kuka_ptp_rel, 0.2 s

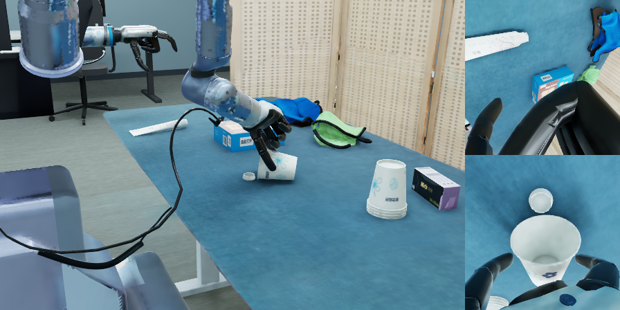R joints 58 -87 -7 -82 -63 49 -55, 438 -119 47, 26 -16 -95, 53 85 0, 75, tips 1 87 128, -6 147 145, -19 81 100, -37 87 96, -48 85 69. L joints -6 -64 -1 -96 87 89 5, 318 412 210, 49 -42 -76, 86 11 49, 95, tips 4 75 136, 11 155 145, 23 81 93, 34 84 74, 48 88 61. Camera -38 -1046 403, 36 88 -31, 93 -37 0

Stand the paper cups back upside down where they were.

R: PTP_REL {A1 -0.21, A2 -0.68, A3 -0.38, A4 1.66, A5 -1.58, A6 -0.08, A7 1.20}
R: GRIP(74.6)
